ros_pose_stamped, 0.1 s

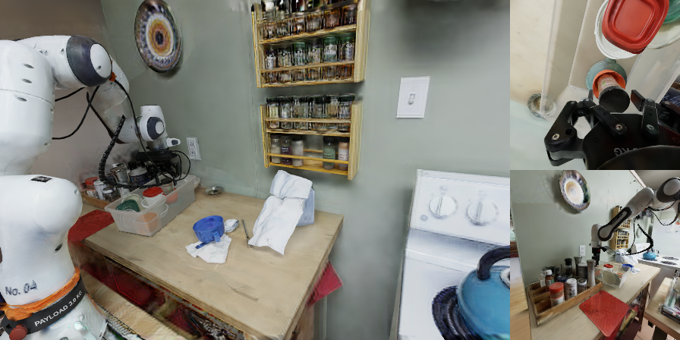R 553 311 94, -1 1 -100, -49 87 2, 74. Camera -91 -590 519, 78 51 -35, 52 -85 -8
pose: {position: {x: 0.5526, y: 0.3115, z: 0.0944}, orientation: {x: 0.251, y: -0.968, z: -0.008, w: 0.004}}
gripper: {position: 0.0736}

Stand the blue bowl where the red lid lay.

pose: {position: {x: 0.5553, y: 0.3115, z: 0.0943}, orientation: {x: 0.250, y: -0.968, z: -0.003, w: 0.002}}
gripper: {position: 0.0740}
